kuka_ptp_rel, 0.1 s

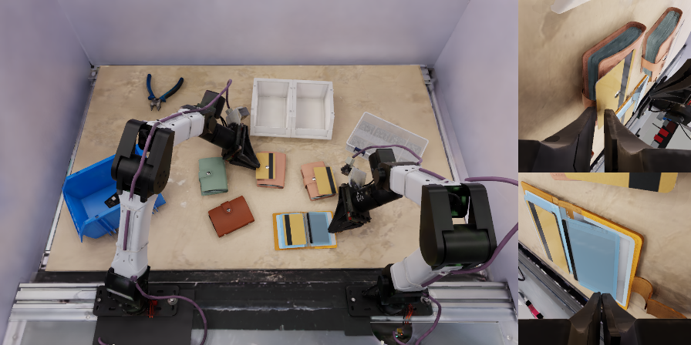R joints 2 90 41 -41 -42 -1, 181 -183 35, -5 66 -75, 3 -75 -66, 0. L joints -19 132 92 -32 51 -24, 372 22 32, -8 -80 -60, -2 -60 80, 8. Camera -162 10 959, 48 0 -88, 0 -100 0

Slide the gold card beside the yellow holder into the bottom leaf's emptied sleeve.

; hold
